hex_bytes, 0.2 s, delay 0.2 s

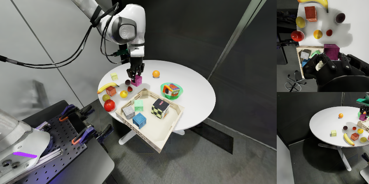R -21 316 493, -3 100 -1, 64 3 77, 48. Camera 468, -1 65 76, 100 2 0

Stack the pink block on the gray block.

7FB6478798047FC458E81
